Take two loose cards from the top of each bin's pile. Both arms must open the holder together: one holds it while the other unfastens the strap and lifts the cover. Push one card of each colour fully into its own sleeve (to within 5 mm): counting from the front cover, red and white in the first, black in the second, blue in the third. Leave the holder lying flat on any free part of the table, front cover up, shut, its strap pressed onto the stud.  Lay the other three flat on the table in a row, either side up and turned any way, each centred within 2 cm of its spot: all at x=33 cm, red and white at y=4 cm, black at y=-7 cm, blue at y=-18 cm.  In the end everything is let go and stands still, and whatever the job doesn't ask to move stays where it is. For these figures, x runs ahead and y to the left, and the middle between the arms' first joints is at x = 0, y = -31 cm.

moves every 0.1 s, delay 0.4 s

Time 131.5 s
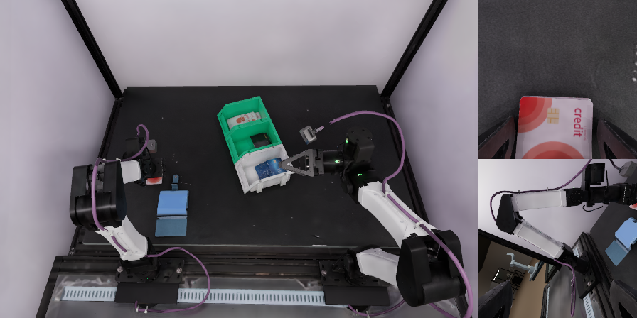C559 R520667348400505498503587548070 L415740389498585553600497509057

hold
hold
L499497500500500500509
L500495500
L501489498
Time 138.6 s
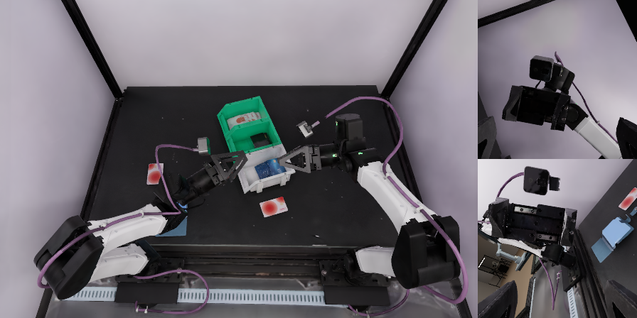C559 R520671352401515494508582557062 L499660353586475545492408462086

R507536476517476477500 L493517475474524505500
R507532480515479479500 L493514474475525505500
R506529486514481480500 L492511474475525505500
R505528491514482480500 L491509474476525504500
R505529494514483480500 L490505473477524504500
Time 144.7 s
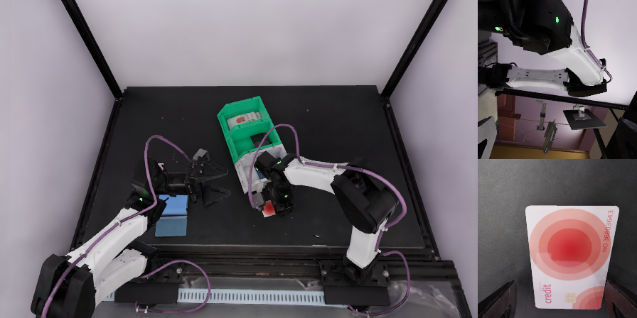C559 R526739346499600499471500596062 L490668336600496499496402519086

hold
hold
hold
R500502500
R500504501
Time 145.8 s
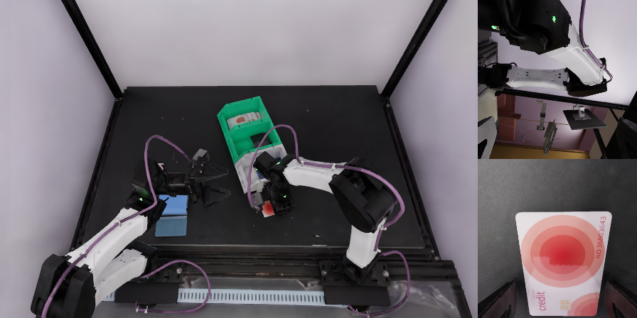C559 R525740347498600500472499596062 L490668336600496499496402519086

R500502501
R500502501
R500502501
R500502501
R500502501502501501500
R500501502503501501500
R500501502503500501500
R500501502503500501500
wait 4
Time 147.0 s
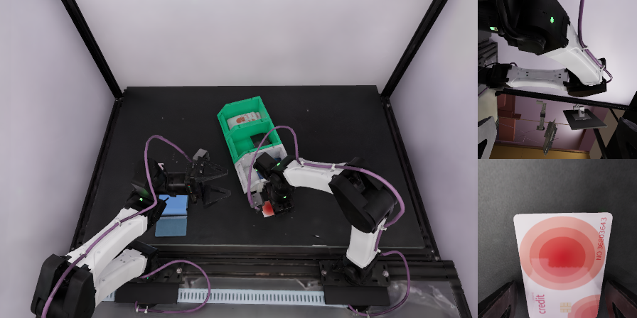C559 R525741347498600501472498596062 L490668336600496499496402519086

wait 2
R500501502
R500500502503500502500
R500500502503500502495
R500501502503500501495
R499501503503500501495
R499501504503500501495
R499500504503500501495
R499500505503500501495
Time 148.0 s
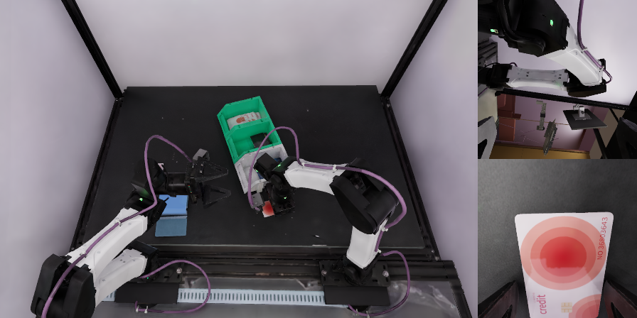C559 R525741347498600502472497596059 L490668336600496499496402519086

R499500506503500501500
R499500506504500501500
R499500506503500501500
R499500506503500501500
R498500506503500502500
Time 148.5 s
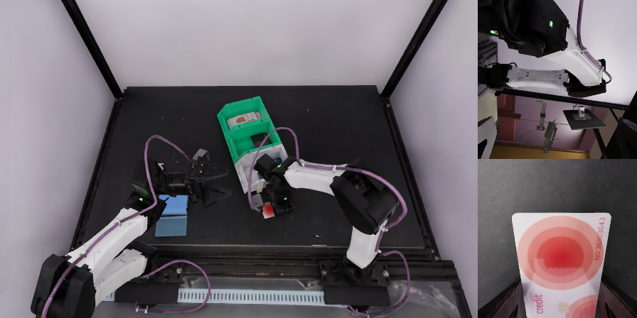C559 R525741346498600502472498596053 L490668336600496499496402519086

R499500506503500501500
R499501506503500501500
R499500506503500501500
R499500506503500501500
R499500506503500501500
R499500506503500501500
R499500506503500501500
R499500506503500501500
R502496500502500500495
R506492494501500499509
R508478490500500498500
R510463487
R508464490
R501455495501500502500
R493451499501500504500
R492457500501500504500
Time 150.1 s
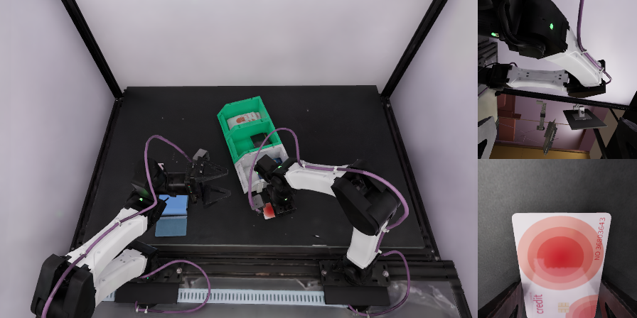C559 R526740345499600502472498596053 L490668336600496499496402519086

R490462500500500509500
R492469498499501512500
R490472499498502516500
R487470502499502518500
R487466505499502522500
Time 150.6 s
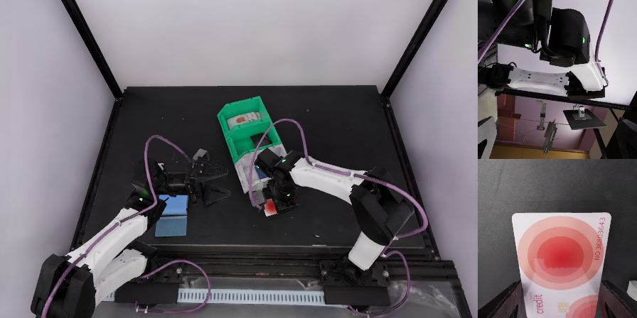C559 R525728344498600503472497596053 L490668336600496499496402519086

R486462506499502525500
R486459506498502528500
R484458505499502530500
R481458504499501531500
R479458502498501532500
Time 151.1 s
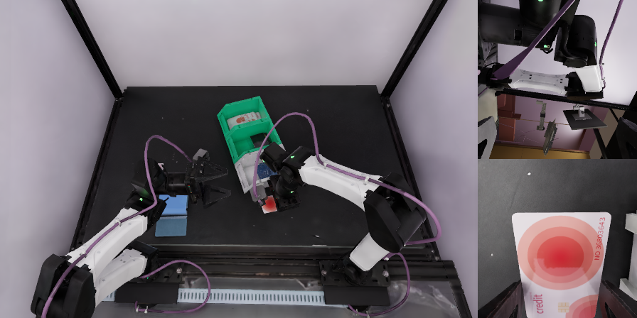C559 R523721343484599501476496597053 L490668336600496499496402519086

R479458501498500533500
R480458501497500533500
R480456501498500534500
R479454501498501535500
R479453500498501535500
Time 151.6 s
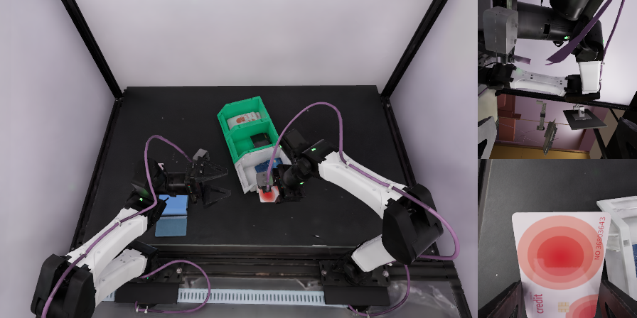C559 R520710345457590500485493599053 L490668336600496499496402519086

R479451501498502535500
R479449502498502536500
R480448503498502536500
R482447503499501536500
R483445504500501536500
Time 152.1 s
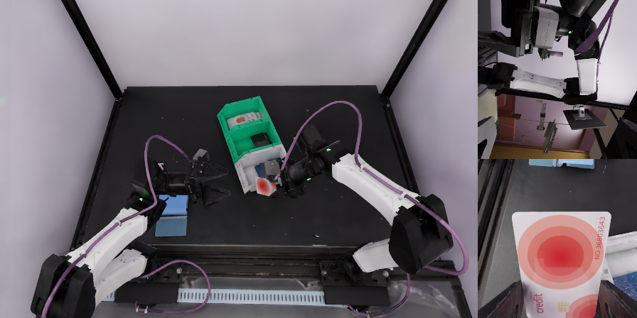C559 R515700346430572498492495600053 L490668336600496499496402519086

R484443504500501536500
R484441504501501535500
R485439504502501535500 L507499500
R487437504503501535500 L515499500
R492445502505500528500 L523498501
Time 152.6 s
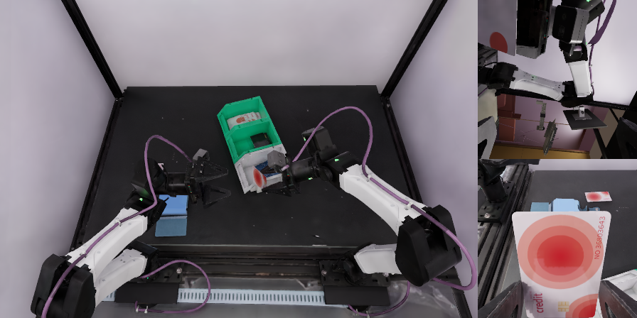C559 R509690347410544500500500600053 L490668336600496499496402519087

R495453499507498520500 L527496503
R497464497507497513500 L526492507502496499500
R499477496506497507500 L523489508503495499500
R500485496505497505500 L519489509503495499500
R500489496505497503500 L513489509504495498500
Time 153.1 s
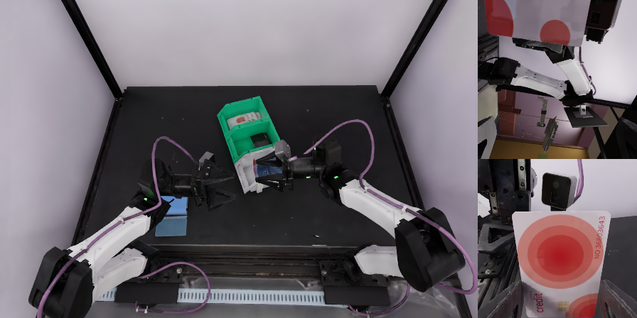C559 R505678350401514506507507600053 L494669334600497496498402522087

R500491497504498503500 L511491508503496498500
R500495498503499501500 L510491507503496498500
R500497499 L510489505504497498500
L510486505505498497500
L510486505505498497500
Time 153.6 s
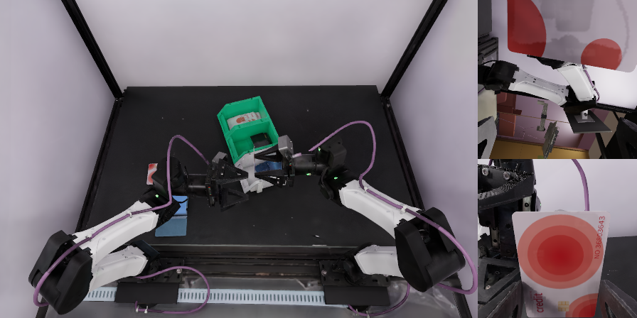C559 R504672349400505505505503600053 L502670334600498497499403522087

L511488505504498497500
L508487504504498497500
L505485503505498496500
L502484504506498496500
L501484503505498496500
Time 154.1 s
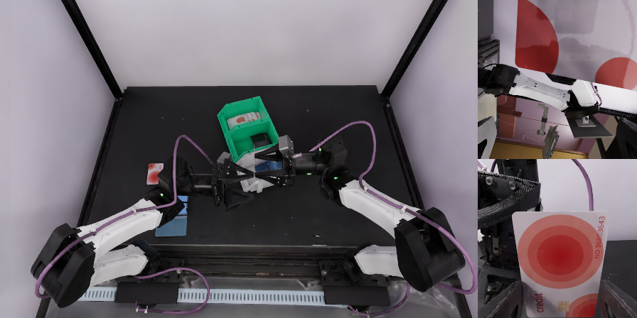C559 R504671349400504504504502600053 L505671335600500498500403523087

L501484503505498496500
L501484503505498496500
L501486502505499496500
L501489501504499497500
L500494500503500498500
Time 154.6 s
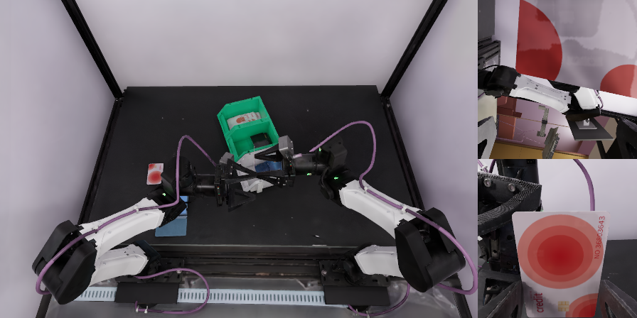C559 R504671349400505504504502600053 L507671335600500498501403524087

L500497499
hold
hold
hold
hold
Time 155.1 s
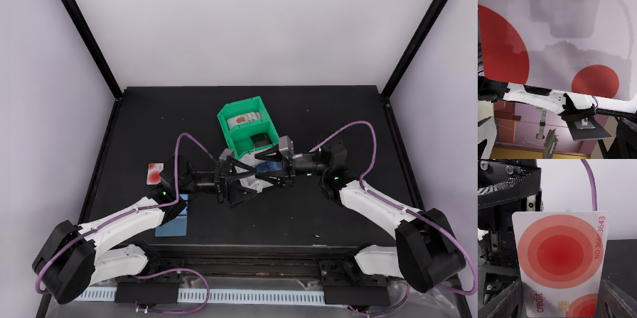C559 R504671349400505504504502600053 L507667336600497500497402519087

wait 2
L500500505
L499500510
L500500510
L500502512499500500500
L499503511
L498503512
L498502510
L499503509498501499500
